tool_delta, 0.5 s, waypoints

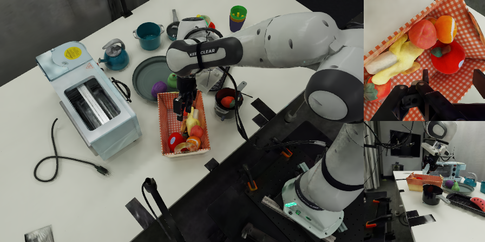R 0 906 482, -7 88 -47, -47 -45 -76, 63. Camera 1059, -1 89 45, 100 1 0

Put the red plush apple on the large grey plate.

R488524518503497503501
